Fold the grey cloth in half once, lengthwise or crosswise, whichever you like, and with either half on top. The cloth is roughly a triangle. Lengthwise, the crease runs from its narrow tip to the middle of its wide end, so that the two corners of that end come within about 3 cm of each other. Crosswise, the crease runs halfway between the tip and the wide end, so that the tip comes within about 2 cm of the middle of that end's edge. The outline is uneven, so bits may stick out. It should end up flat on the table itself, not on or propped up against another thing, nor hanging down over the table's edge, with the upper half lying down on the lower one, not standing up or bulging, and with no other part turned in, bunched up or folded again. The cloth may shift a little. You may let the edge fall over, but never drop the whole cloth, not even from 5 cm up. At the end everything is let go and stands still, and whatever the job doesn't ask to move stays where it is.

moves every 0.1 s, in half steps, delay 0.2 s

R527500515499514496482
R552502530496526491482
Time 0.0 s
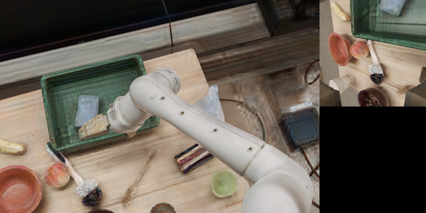C565 R459767350443580483576560525165e556685290

R555502529498524491490
R552502530500522492481
R560504532499526489482
R558504530498524491489
R559506528498524491481
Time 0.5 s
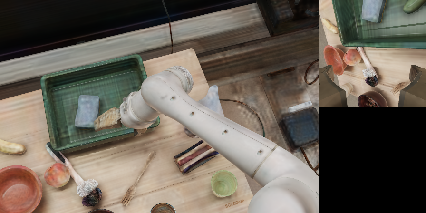C565 R471768357446584493584554505132e559682287

R566508532499526489482
R564506531498524491490
R562508531498524491480
R566510534498528491481
R564510531498526491489
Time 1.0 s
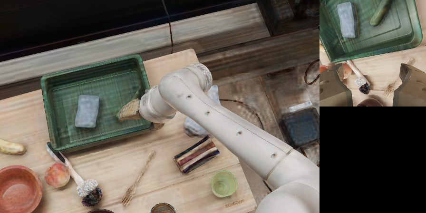C565 R484769364452588501587548488110e562680285

R564512531498524491481
R566514534499526489482
R562514533499524489490
R560518530498524491480
R560522532496526491481
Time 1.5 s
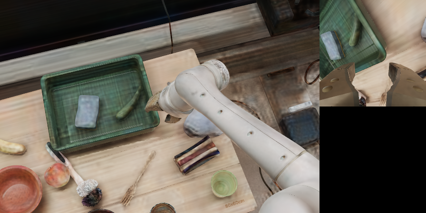C565 R500772372460591510585540466079e564679284

R555522529496524491490
R553522528498524491483
R556526529499528489484
R551524528498524491491
R546528529496524491500
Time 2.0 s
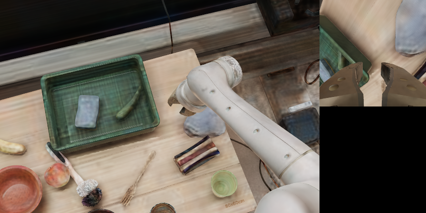C565 R515777380471594516578533446050e564680285

R552534532497528489500
R541530525496520491500
R537532524496522491500
R544540530497530489500
R529532522498522491500
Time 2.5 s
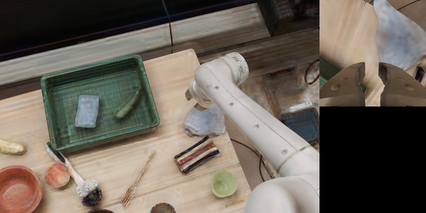C565 R528784387483597519566525429045e561683289

R522532518496520493500
R524534521496522491500
R522538520498520491500
R509524513497512495500
R506520510497510495500
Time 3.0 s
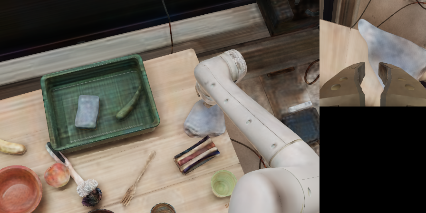C565 R536792393494598519550519416045e557688294

R504520509499512496500
R504522507499510496500
R504518507499508496500
R504516507499508496500
R502514507499506498500
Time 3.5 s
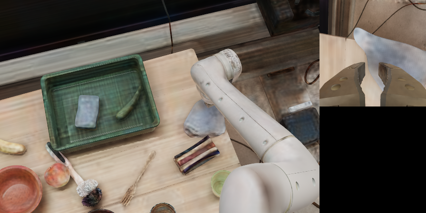C565 R538796396500598518542516411045e554692297

R503512505499506498500
R503514505499508498500
R501512504
R499508502
hold
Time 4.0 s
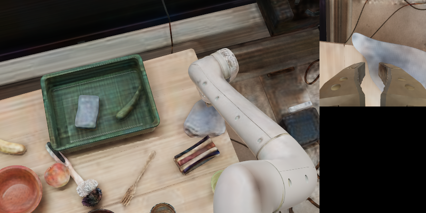C565 R539799397503598517536515408045e551695299

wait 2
R498504499
R496508499
R494510498
R496512501
R498512506
R500510508
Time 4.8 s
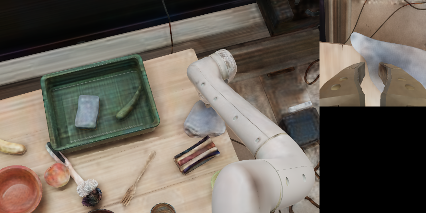C565 R539801397504598517536515408045e551696300

R500510506
R500512506
R500512506
R500512506
R500512506
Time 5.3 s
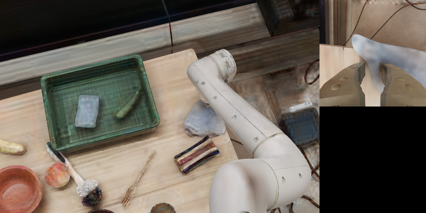C565 R539803399504598517536515408045e550699301

R500500500
R500500500
hold
hold
R492502500500494500500
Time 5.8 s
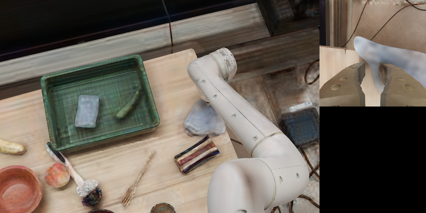C565 R540803401504598517536515408045e549700302

R484504500500488500500
R477504500502482501500
R471502501501480502500
R471502499499482502500
R474502497499484502500
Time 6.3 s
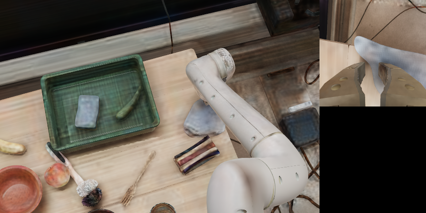C565 R537804401502598518545515412045e549700302

R481490501500490500500
R490476506
R497474518
R504478524501500498500
R505488522499500496500
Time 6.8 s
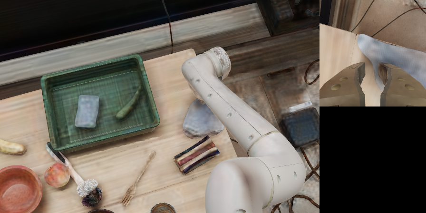C565 R534800402501598518552515416045e547700303

R500492516
R500498515
R501500511
R503502511
R501500513
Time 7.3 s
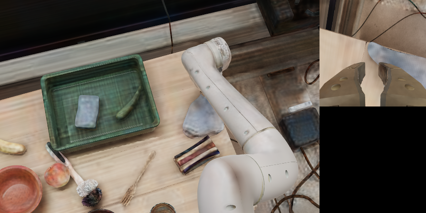C565 R535798407503598518553514416045e544702305

R501500513
R500500508
hold
hold
hold
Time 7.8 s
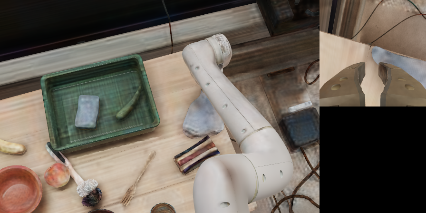C565 R535798409503598518553514416045e543705306

hold
R504504501500502500500
R505508503500504500500
R507510506500506500500
R503508503
R505508503502504501500
R507508506502504501500
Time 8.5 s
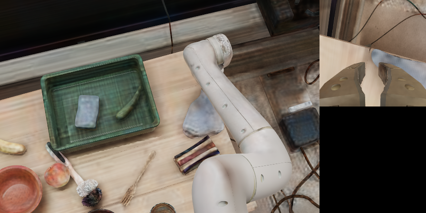C565 R536799410503598518551514415045e542707307

R511510505502506499500
R508506502
R505506503
R504508507
R504510509
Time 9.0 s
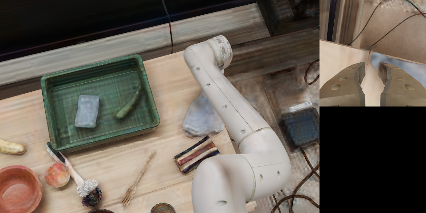C565 R538801411504598519548515413045e542709307

R500512508
R502512507
R500512506
R502510507
R502510509
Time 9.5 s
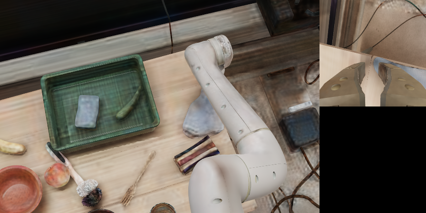C565 R538803413504598520547515413045e541713308

R502510507
R500514506
R500514506
R500516506
R500500500
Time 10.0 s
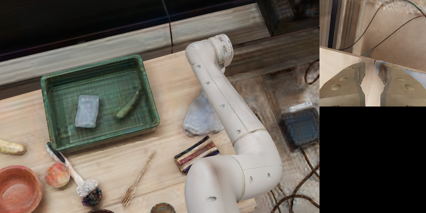C565 R539804415504598520547516413045e539717309

R500500500
hold
hold
R502504494500500500481
R504506491500500500481
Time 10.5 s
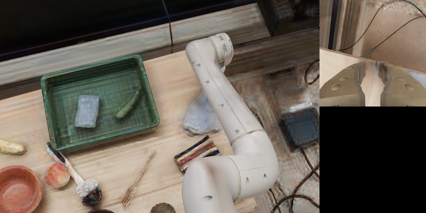C565 R539804416504598520547515413045e538720310

R506504491502500501489
R506506491502500501472
R507508487499502502473
R507508489499502502486
R506508491498500499492
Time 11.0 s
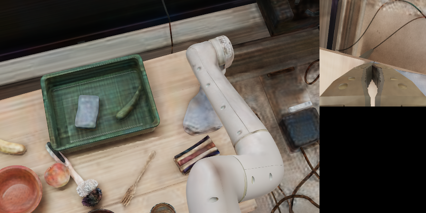C565 R540805414504598521548516414012e540716309

R506506493498500499492
R505506495498500499492
R503506495
R503506495
R503506495
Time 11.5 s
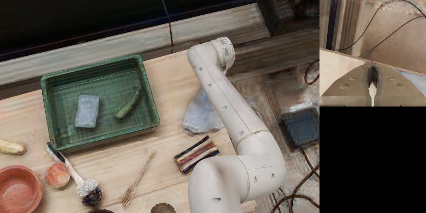C565 R540805414504598520548516414009e541715308

R503506497
R503504497
R503504497
R503476497513502489492
R503448497524502479492
R501422488527502476492
